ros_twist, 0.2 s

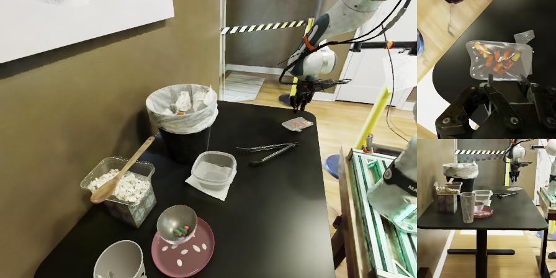R 300 -504 89, -1 -1 -100, 66 75 -1, 45. Camera 345 556 642, 33 -73 -60, -92 -38 -4

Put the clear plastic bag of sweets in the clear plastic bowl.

twist: {linear: {x: -0.016, y: 0.012, z: -0.089}, angular: {x: 0.02, y: 0.02, z: -0.09}}
gripper: {position: 0.045}
